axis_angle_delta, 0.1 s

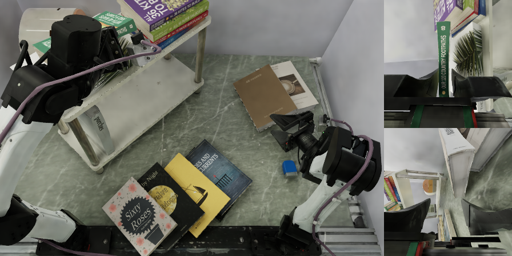R 362 -310 85, 88 43 -19, -8 -27 -96, 84. L 326 201 469, 93 -8 -35, -36 -27 -89, 28. Camera -180 6 957, 52 -4 -86, -1 -100 4

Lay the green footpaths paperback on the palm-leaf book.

right position: -0.1 0.1 0.0; rotation: 0.63 0.44 0.64 0.8; gripper: 8.4
left position: 0.3 1.4 0.5; rotation: -0.12 -0.51 0.85 4.1; gripper: 1.8
